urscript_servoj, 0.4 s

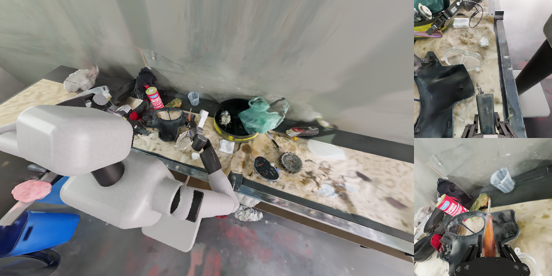R joints 14 32 -36 -115 83 21 -30, 486 0 156, 73 59 -36, 28 -73 -63, 25. L joints -51 93 65 -110 -40 5 -68, 309 262 149, 2 -63 -78, -100 -3 0, 32. Camera -21 -293 850, 50 16 -85, 31 -95 0
servoj([0.2499, 0.5634, -0.6212, -2.0044, 1.4417, 0.3648, -0.5210]) # right
rq_move(165) # right
servoj([-0.8981, 1.6283, 1.1362, -1.9112, -0.7005, 0.0910, -1.1952]) # left
rq_move(138) # left

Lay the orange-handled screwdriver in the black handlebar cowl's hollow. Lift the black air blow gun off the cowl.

servoj([0.6178, 0.3968, -1.0119, -1.9228, 1.6027, 0.3115, -0.7790]) # right
rq_move(255) # right
rq_move(255) # left
